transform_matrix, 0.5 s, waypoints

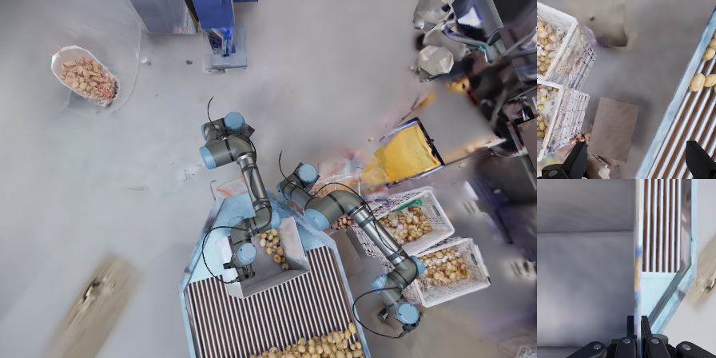R 638 237 398, 43 -5 -90, 73 -56 38, 6. L 346 958 383, 7 27 -96, 98 -20 1, 88. Camera 363 248 1761, -13 -9 -99, -59 81 0
right matrix: 0.527 0.731 0.434 0.638 0.824 -0.564 -0.051 0.237 0.207 0.384 -0.900 0.398; gripper: 0.006
left matrix: 0.191 0.979 0.069 0.346 0.942 -0.202 0.268 0.958 0.276 0.014 -0.961 0.383; gripper: 0.088

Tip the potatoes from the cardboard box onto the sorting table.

right matrix: 0.539 0.750 0.382 0.662 0.816 -0.578 -0.017 0.220 0.208 0.321 -0.924 0.376; gripper: 0.000
left matrix: 0.190 0.979 0.069 0.346 0.942 -0.202 0.267 0.958 0.276 0.014 -0.961 0.383
